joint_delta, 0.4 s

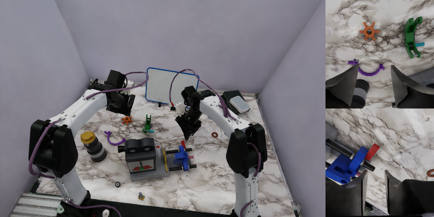R joints 27 122 107 -69 -12 -22, 352 -100 100, 0 23 -97, 77 -63 -15, 32. L joints -12 102 88 -45 1 0, 412 224 154, 50 -10 -86, -20 -98 0, 60. Camera -77 5 810, 63 4 -78, 9 -100 3

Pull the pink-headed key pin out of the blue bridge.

R467457513438385250501 L500500500500500500501
